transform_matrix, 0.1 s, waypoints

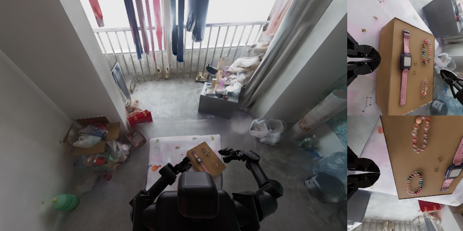R 507 -365 151, 50 41 -76, 73 27 63, 0. L 389 -59 139, 37 -61 -70, -86 -52 -1, 0. Camera -42 78 1361, 65 0 -76, -3 -100 -2
right matrix: -0.467 0.727 0.503 0.507 0.870 0.274 0.411 -0.365 0.160 0.629 -0.760 0.151; gripper: 0.000
left matrix: 0.355 -0.857 0.373 0.389 -0.604 -0.515 -0.608 -0.059 0.713 -0.010 -0.701 0.139; gripper: 0.000

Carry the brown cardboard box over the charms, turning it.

right matrix: -0.485 0.722 0.494 0.508 0.862 0.298 0.411 -0.365 0.149 0.625 -0.766 0.149
left matrix: 0.346 -0.864 0.365 0.389 -0.608 -0.503 -0.614 -0.063 0.714 -0.010 -0.700 0.138
